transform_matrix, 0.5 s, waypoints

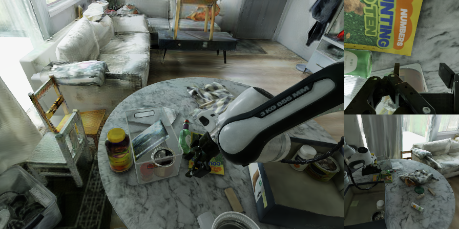R 625 156 44, 27 34 -90, -79 61 -1, 65. Camera 369 461 587, 60 -50 -63, -60 -80 6
matrix: -0.548 -0.791 0.271 0.625 -0.714 0.611 0.342 0.156 -0.436 -0.005 -0.900 0.044; gripper: 0.065

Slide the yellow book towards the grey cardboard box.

matrix: -0.551 -0.791 0.267 0.633 -0.712 0.612 0.344 0.166 -0.436 0.000 -0.900 0.012
